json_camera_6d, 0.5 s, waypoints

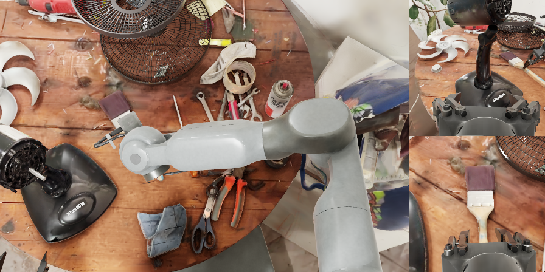R -182 11 1205, -22 -5 98, 84 -52 16, 50. L -384 254 968, 2 -62 78, 100 -1 -3, 89. Camera 1202, 0 -28 -96
{"right": {"position": [-0.182, 0.011, 1.205], "rotation": [-0.499, -0.853, -0.154, 0.839, -0.520, 0.158], "gripper": 0.050}, "left": {"position": [-0.384, 0.254, 0.968], "rotation": [-0.026, -0.781, -0.624, 0.999, -0.009, -0.030], "gripper": 0.089}}

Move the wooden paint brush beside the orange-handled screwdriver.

{"right": {"position": [-0.186, 0.013, 1.229], "rotation": [-0.503, -0.852, -0.144, 0.839, -0.522, 0.153], "gripper": 0.007}, "left": {"position": [-0.384, 0.254, 0.968], "rotation": [-0.026, -0.781, -0.624, 0.999, -0.009, -0.030], "gripper": 0.089}}
